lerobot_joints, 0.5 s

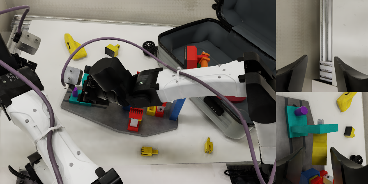R joints 72 123 94 -8 27 -33, 258 205 126, 65 54 -53, 71 -20 67, 47. L joints 36 37 43 -42 10 44, 189 439 201, 75 34 -58, 1 -87 -49, 47. Camera -252 190 710, 63 -15 -76, -8 -99 13
{"right_j1.pos": 72.4, "right_j2.pos": 123.1, "right_j3.pos": 94.4, "right_j4.pos": -8.0, "right_j5.pos": 27.2, "right_j6.pos": -33.3, "right_grip.pos": 54, "left_j1.pos": 36.1, "left_j2.pos": 37.4, "left_j3.pos": 43.0, "left_j4.pos": -41.7, "left_j5.pos": 9.6, "left_j6.pos": 44.2, "left_grip.pos": 54}

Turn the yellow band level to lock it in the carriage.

{"right_j1.pos": 72.5, "right_j2.pos": 123.1, "right_j3.pos": 94.4, "right_j4.pos": -7.4, "right_j5.pos": 27.6, "right_j6.pos": -33.7, "right_grip.pos": 2, "left_j1.pos": 36.1, "left_j2.pos": 37.4, "left_j3.pos": 43.0, "left_j4.pos": -42.0, "left_j5.pos": 9.6, "left_j6.pos": 44.2, "left_grip.pos": 55}
